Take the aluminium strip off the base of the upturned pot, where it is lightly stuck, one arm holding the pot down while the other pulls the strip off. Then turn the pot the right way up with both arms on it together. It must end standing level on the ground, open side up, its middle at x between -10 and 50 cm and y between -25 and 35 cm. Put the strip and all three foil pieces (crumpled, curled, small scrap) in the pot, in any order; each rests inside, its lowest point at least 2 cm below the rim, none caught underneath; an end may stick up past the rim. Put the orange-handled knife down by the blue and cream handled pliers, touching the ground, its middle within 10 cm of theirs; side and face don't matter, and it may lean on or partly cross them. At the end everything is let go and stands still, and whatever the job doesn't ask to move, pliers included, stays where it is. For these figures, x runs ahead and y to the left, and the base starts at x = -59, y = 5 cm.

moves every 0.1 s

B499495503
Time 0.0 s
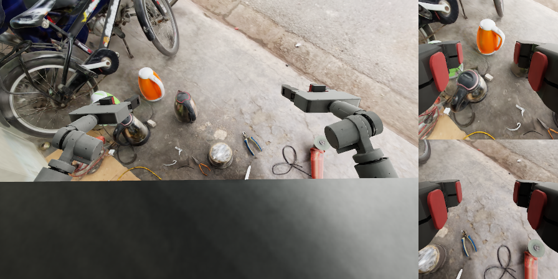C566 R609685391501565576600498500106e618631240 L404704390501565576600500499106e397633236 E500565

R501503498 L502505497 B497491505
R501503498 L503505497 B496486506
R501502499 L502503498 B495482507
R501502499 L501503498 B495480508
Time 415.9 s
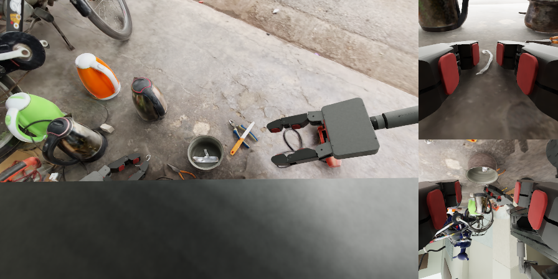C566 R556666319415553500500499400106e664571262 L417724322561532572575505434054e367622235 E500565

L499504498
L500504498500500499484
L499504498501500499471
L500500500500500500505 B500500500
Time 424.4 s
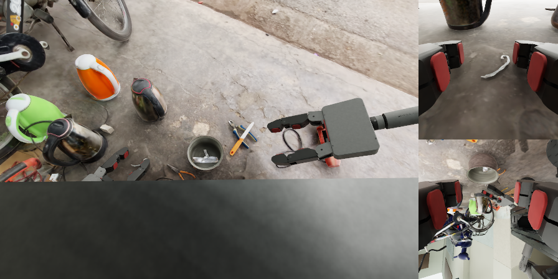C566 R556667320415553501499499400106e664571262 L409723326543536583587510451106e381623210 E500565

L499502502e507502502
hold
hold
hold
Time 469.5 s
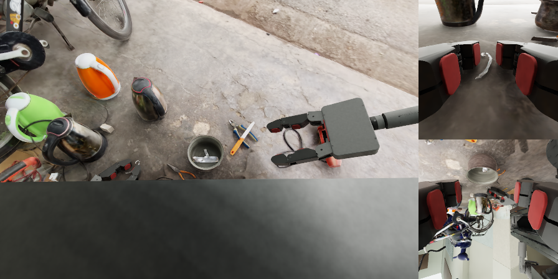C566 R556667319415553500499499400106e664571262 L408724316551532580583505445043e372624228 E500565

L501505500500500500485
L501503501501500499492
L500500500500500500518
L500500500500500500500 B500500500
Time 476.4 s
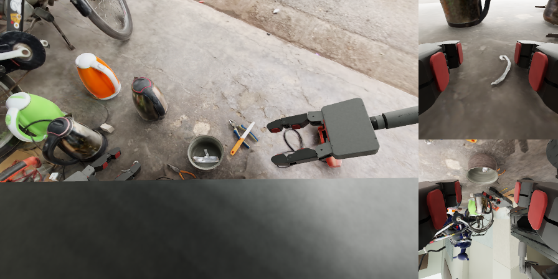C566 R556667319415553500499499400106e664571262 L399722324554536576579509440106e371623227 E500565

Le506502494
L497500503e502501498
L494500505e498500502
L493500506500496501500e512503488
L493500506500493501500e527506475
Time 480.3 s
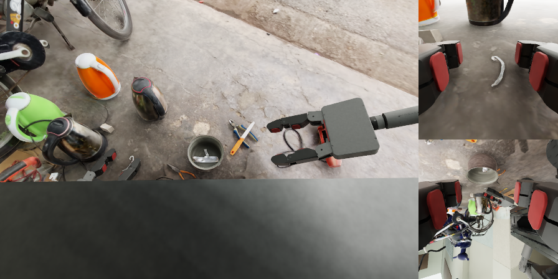C566 R556667319415553500499499400106e664571262 L397722325533536588592507463106e393624211 E500565

L503499497500503500500
L504500496500503500500
L504500496500503499500
L504500497501503499500e489500502
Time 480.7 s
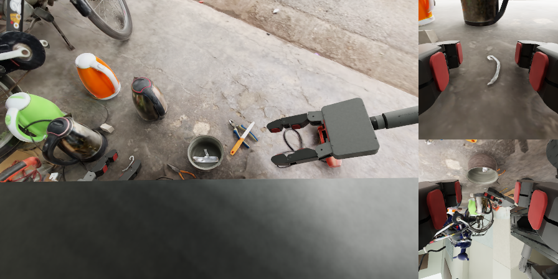C566 R556667319415553500499499400106e664571262 L398721323537535586591506459106e391624212 E500565

L503500497
L502500498500502499500
L502500498
L502500498500502500500
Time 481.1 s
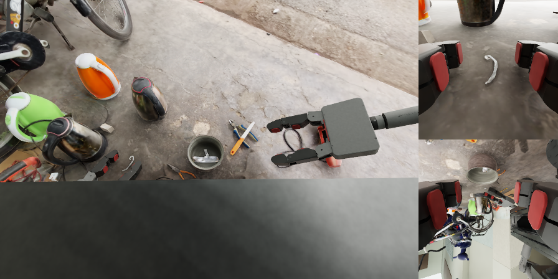C566 R556667319415553500499499400106e664571262 L399721322539535585590506456106e387624213 E500565

L502500498500502500500
L503500498500502499500
L503500498500502499500
L503500498500502500500
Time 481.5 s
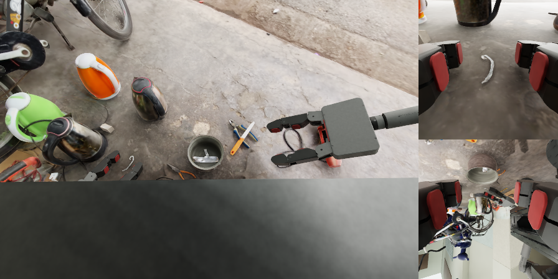C566 R556667319415553500499499400106e664571262 L400721321542535584589505454106e386624213 E500565

L502500498500502500500
L503500498500502499500
L502500498500502499500
hold
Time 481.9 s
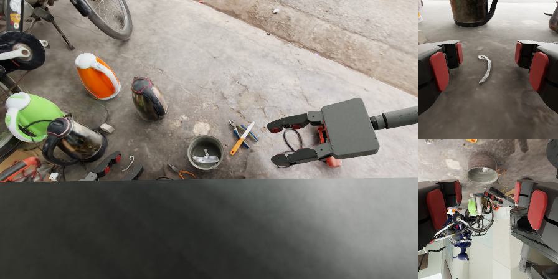C566 R556667319415553500499499400106e664571262 L401721320544534583587504451106e384624214 E500565

hold
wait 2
L501501500
L502502501
L503502502
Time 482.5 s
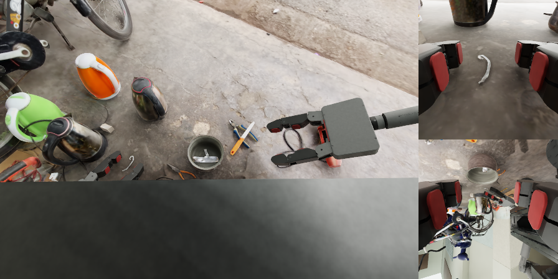C566 R556667319415553500499499400106e664571262 L402721321545534583587504451106e383624215 E500565

L502503502
L502503502
L502502501
hold
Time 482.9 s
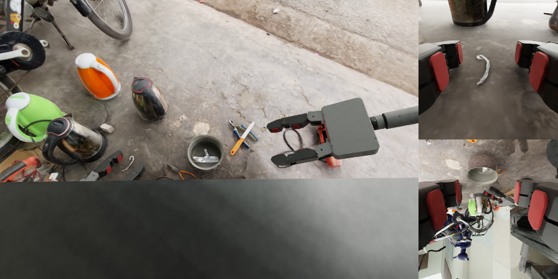C566 R556667319415553500499499400106e664571262 L403722321545534583587504451106e383625216 E500565

L500502500
hold
L500502501
hold
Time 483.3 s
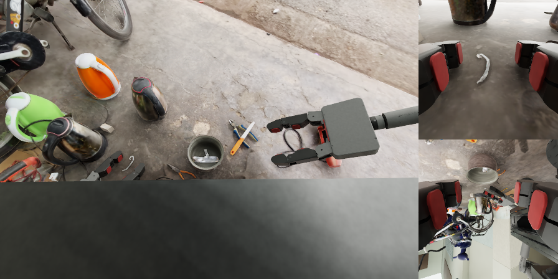C566 R556667319415553500499499400106e664571262 L403723321545534583587504451106e382625217 E500565

L500501500
L500502500
L500502500
L500500500
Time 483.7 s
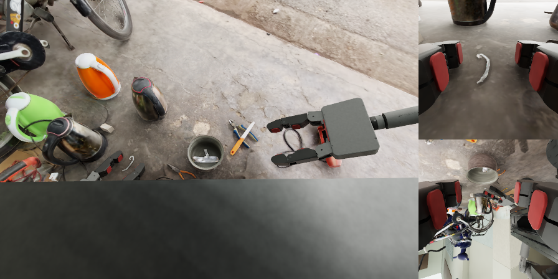C566 R556667319415553500499499400106e664571262 L403723321545534583587505451106e382625218 E500565

hold
hold
hold
L499501499
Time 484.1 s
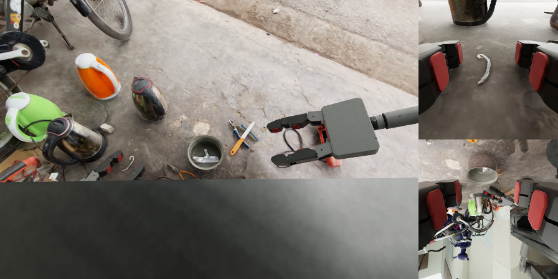C566 R556667319415553500499499400106e664571262 L403723322545534583587505451106e382625218 E500565

L499501497
L499501498
L499501498
L499502497
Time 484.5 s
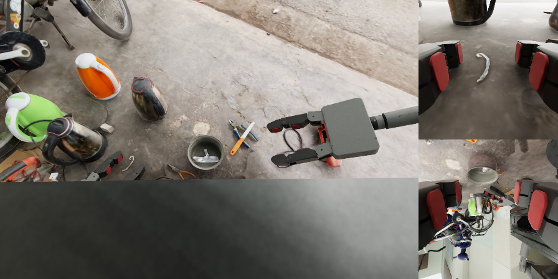C566 R556667319415553500499499400106e664571262 L403723321545534583587505451106e381625218 E500565

L499502498
L499501499
hold
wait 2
L499502499
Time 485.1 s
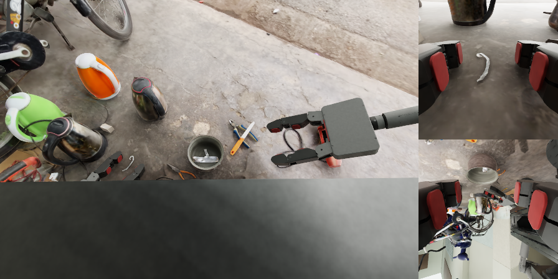C566 R556667319415553500499499400106e664571262 L403723321545533583587505451106e380625219 E500565

L499503499
hold
hold
hold
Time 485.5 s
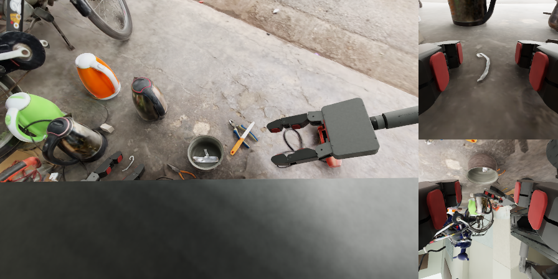C566 R556667319415553500499499400106e664571262 L402723321545533583587505451106e379625220 E500565

hold
L500502501500500500460
L501502502500500500460
L500500500
L500500500
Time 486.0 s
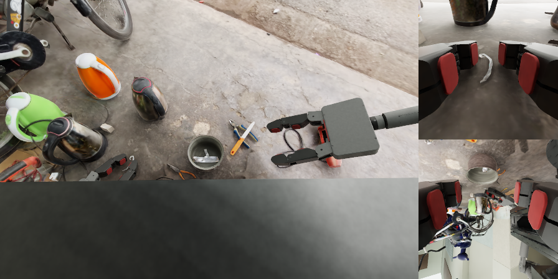C566 R556667319415553500499499400106e664571262 L402723322545533583587504451060e379625221 E500565

L498499496500500500516
L498498497
L499499499500500500506
L500500500500500500511
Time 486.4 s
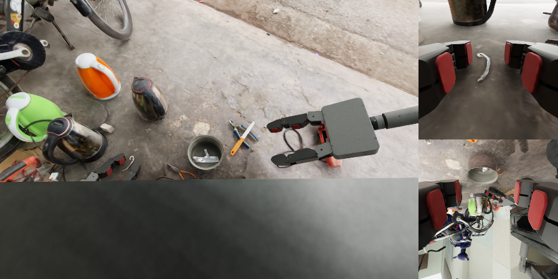C566 R556667319415553500499499400106e664571262 L402723320545533583587504451063e379625220 E500565

hold
L500499500500500500516
hold
hold
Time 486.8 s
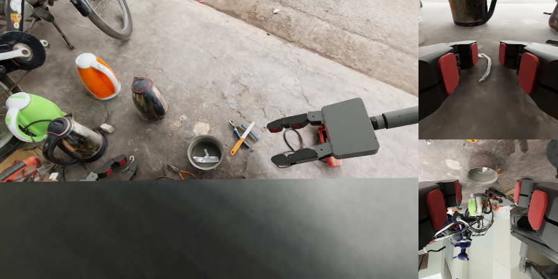C566 R556667319415553500499499400106e664571262 L402723321545533583587505451063e380625219 E500565

L500501500500500500519
hold
L500500500500500500508
L500500500500500500513
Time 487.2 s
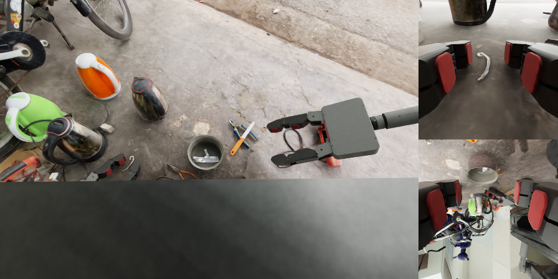C566 R556667319415553500499499400106e664571262 L402723320545533583587504451064e380625219 E500565

hold
L500500500500500500515
hold
hold
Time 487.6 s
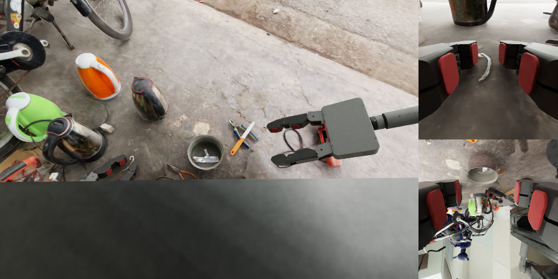C566 R556667319415553500499499400106e664571262 L402723320545533583587505451062e380625219 E500565

L500500500500500500519
hold
L500501500500500500508
L500501500500500500510
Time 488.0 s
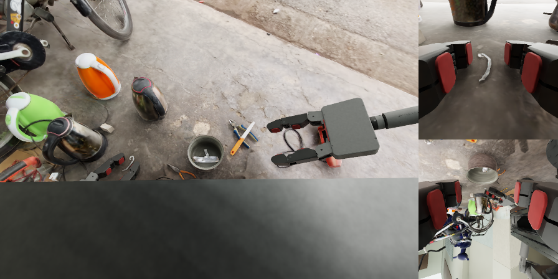C566 R556667319415553500499499400106e664571262 L402723320545533583587504451064e380625219 E500565

hold
L500500500500500500514
hold
hold
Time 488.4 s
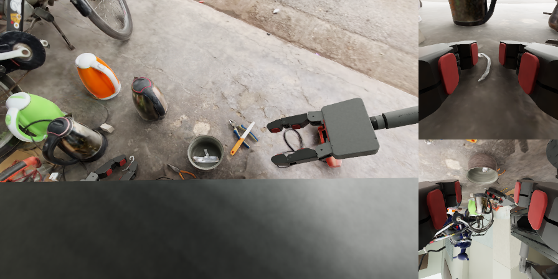C566 R556667319415553500499499400106e664571262 L402723320545533583587504451062e380625219 E500565

L500500500500500500514
hold
hold
L500501500500500500516
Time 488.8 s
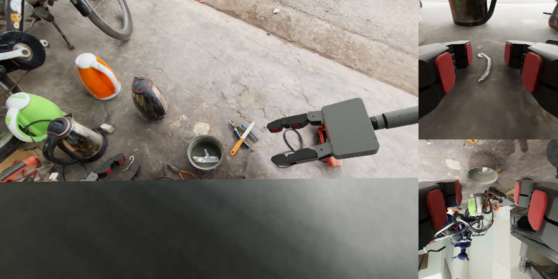C566 R556667319415553500499499400106e664571262 L402723320545533583587504451068e380625219 E500565

hold
L500500500500500500508
L500500500500500500508
hold
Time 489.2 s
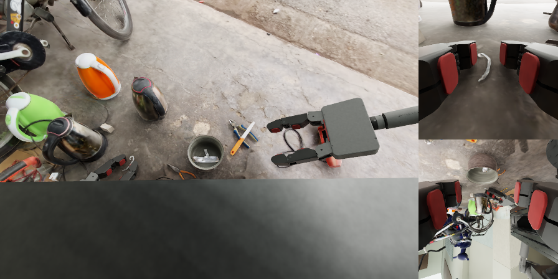C566 R556667319415553500499499400106e664571262 L402723320545533583587504451064e380625219 E500565

L500500500500500500514
hold
hold
L500501500500500500514
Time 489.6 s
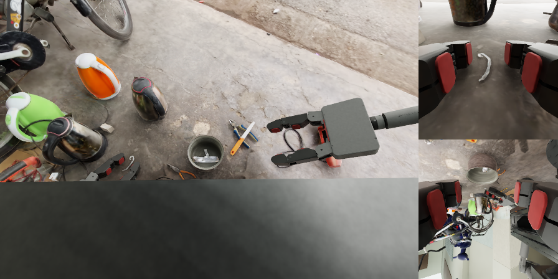C566 R556667319415553500499499400106e664571262 L402723320545533583587504451071e380625219 E500565

hold
L500500500500500500506
L500500500500500500516
hold
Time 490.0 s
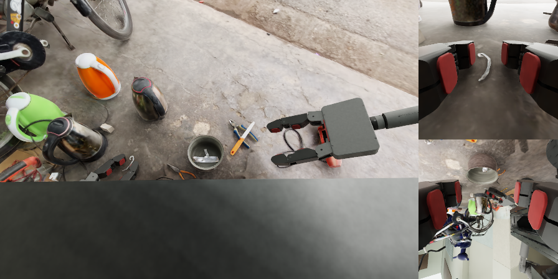C566 R556667319415553500499499400106e664571262 L402723320545533583587504451065e380625219 E500565

L500500500500500500508
L500500500500500500507
hold
L500500500500500500516
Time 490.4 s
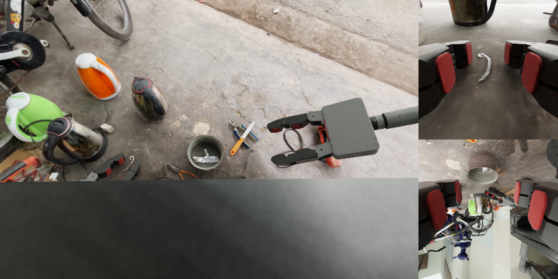C566 R556667319415553500499499400106e664571262 L402723321545533583587505451073e380625219 E500565

hold
hold
L500501500500500500518
hold
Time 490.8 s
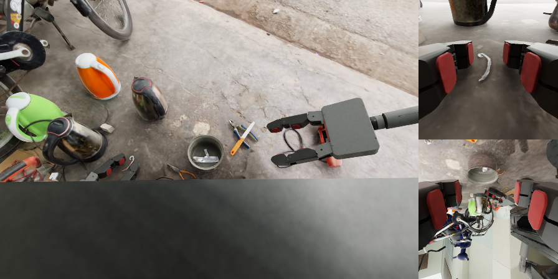C566 R556667319415553500499499400106e664571262 L402723320545533583587504451064e380625219 E500565

L500500500500500500505
L500500500500500500514
hold
L500500500500500500509
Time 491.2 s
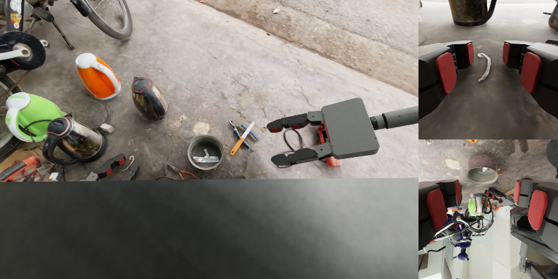C566 R556667319415553500499499400106e664571262 L402723320545533583587505451071e380625219 E500565

L500500500500500500507
hold
L500501500500500500516
hold
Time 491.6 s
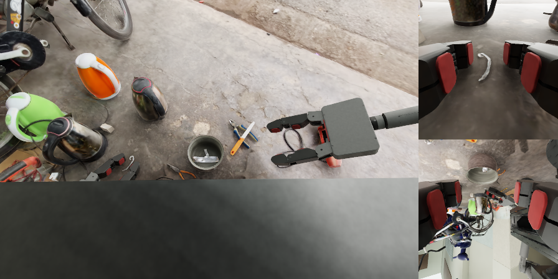C566 R556667319415553500499499400106e664571262 L402723320545533583587504451063e380625219 E500565

hold
L500500500500500500516
hold
L500500500500500500509
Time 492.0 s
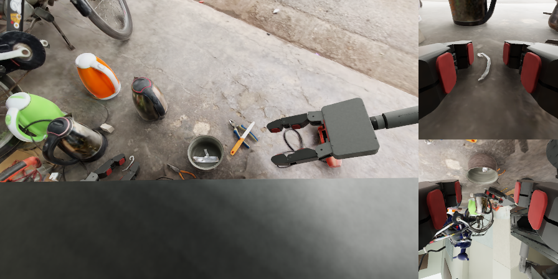C566 R556667319415553500499499400106e664571262 L402723320545533583587504451071e380625219 E500565

L500500500500500500507
hold
L500500500500500500515
hold
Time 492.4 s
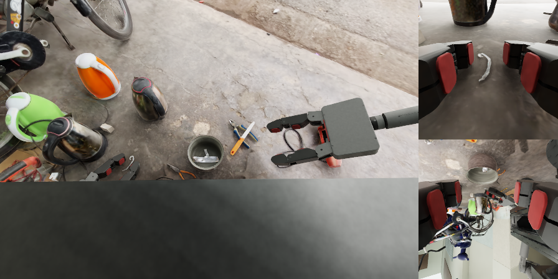C566 R556667319415553500499499400106e664571262 L402723321545533583587505451063e380625219 E500565

L500500500500500500505
L500501500500500500516
L501501501500500500476
L501500503500500500487
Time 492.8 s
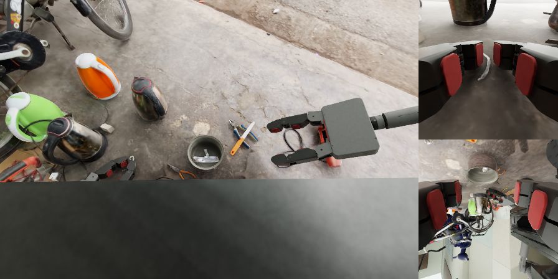C566 R556667319415553500499499400106e664571262 L402723320545533583587504451029e380625219 E500565

L502501503500500500515
L501502502500500500491
L500502501500500500519
L500502500
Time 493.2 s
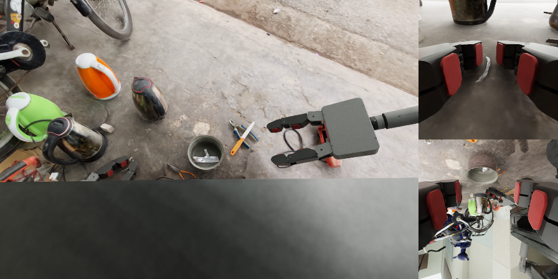C566 R556667319415553500499499400106e664571262 L402724320545533583587504451039e380625220 E500565

hold
L499502500
hold
hold
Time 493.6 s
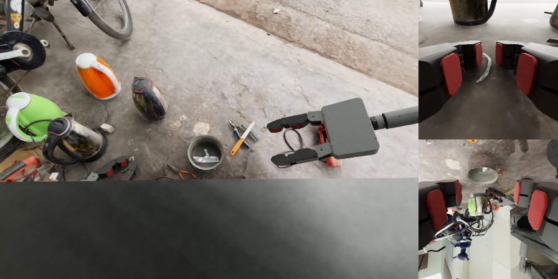C566 R556667319415553500499499400106e664571262 L402724321545533583587505451038e379625221 E500565

hold
hold
hold
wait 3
L500503499500500500464
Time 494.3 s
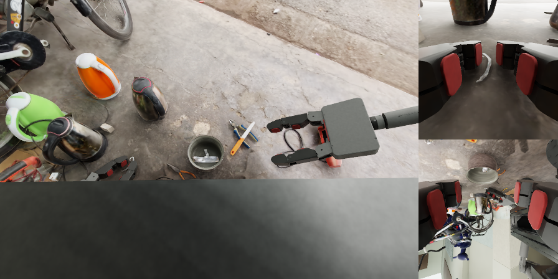C566 R556667319415553500499499400106e664571262 L402724321545533583587505451024e378625221 E500565

L500504499500500500464
L500504500
L500503500
L500502500
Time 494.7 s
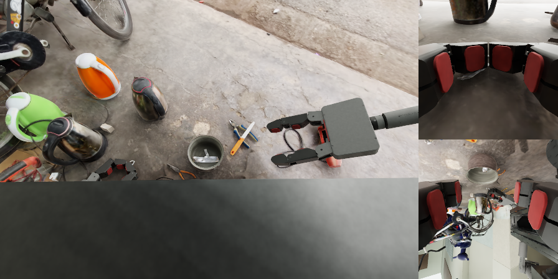C566 R556667319415553500499499400106e664571262 L402725321545533583587504452001e375624225 E500565

L500503500
L500503500
L499502500
L499502500
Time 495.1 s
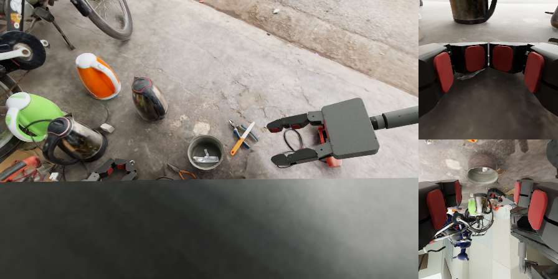C566 R556667319415553500499499400106e664571262 L402725321545533583587504452001e373624228 E500565

hold
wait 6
L500500499
L500499499
L500497500
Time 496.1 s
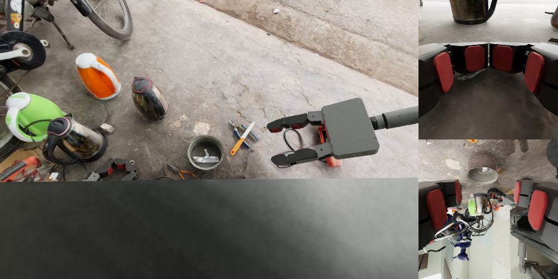C566 R556667319415553500499499400106e664571262 L402725321545532583587504451001e374624227 E500565

L500496500e522503472
L500495499e526503467
L501495497e521501475
L502494497
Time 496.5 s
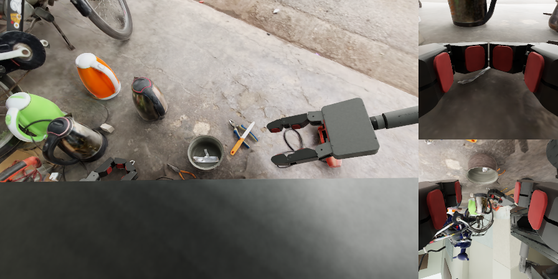C566 R556667319415553500499499400106e664571262 L402722321545533583587504451001e380625219 E500565

L501493499
L500494499
L500494499
L500496499
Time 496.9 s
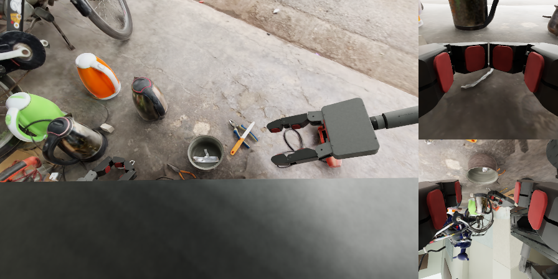C566 R556667319415553500499499400106e664571262 L402719322545533583587505451001e383624214 E500565

hold
hold
hold
hold
L497499495499502500540
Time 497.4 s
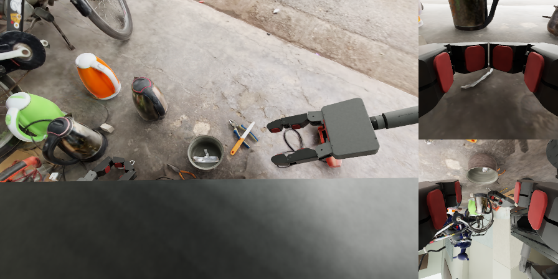C566 R556667319415553500499499400106e664571262 L402719321546533583587504450002e383624214 E500565

L495498490498505500540
L494497488498506500540
L494497489498505500527
L495498491498504500540
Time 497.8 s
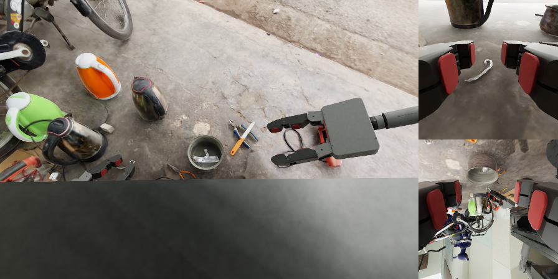C566 R556667319415553500499499400106e664571262 L399718317551535578583503445063e378623213 E500565

L495500492499504500540
L495501492499504500540
L495500493499503500516
L497500493499503500507
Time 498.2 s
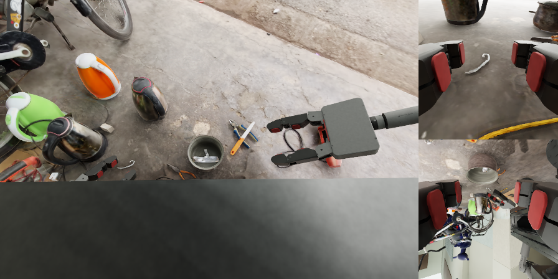C566 R556667319415553500499499400106e664571262 L398719312555537575580501440105e373622213 E500565

L497500494499503500507
L497500496
L498501497499502500500
L498502496
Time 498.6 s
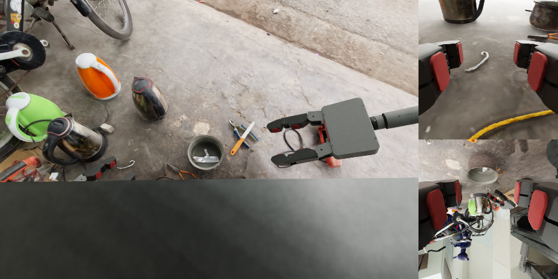C566 R556667319415553500499499400106e664571262 L397719311557538573579500438106e370621214 E500565

L497501497499502500500
L498501497
L498501497500502500500
L499501497
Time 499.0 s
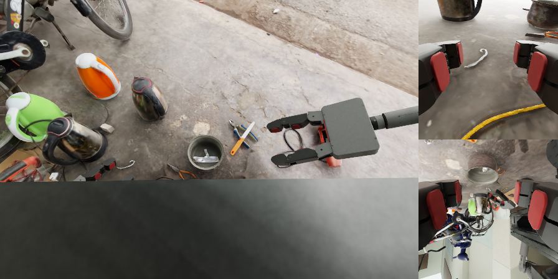C566 R556667319415553500499499400106e664571262 L396719309559539571577499436106e367621217 E500565

L498501498500502500500
L498501497
L498501498499502500500e496499503
L499501497
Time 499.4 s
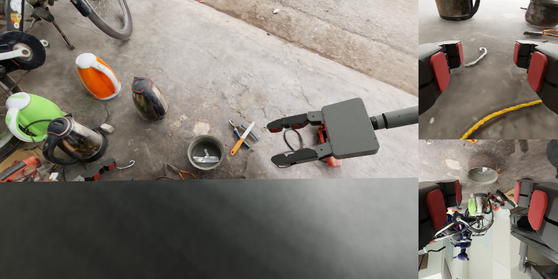C566 R556667319415553500499499400106e664571262 L395720308561539569575499434106e364620219 E500565

L498501498
L498501497500502500500
L499501497
L499500499e498499502
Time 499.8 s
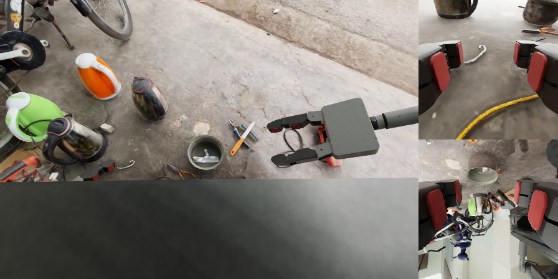C566 R556667319415553500499499400106e664571262 L394720307562540568574498433106e362619222 E500565

hold
hold
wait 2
L500501501
L499502503
